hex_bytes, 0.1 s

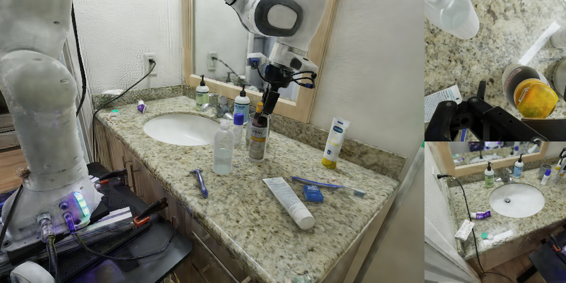R 156 237 660, -26 97 5, 19 0 98, 88. Camera 382, 1 44 90, 100 -3 0

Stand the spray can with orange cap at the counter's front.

8057FF803800800800000
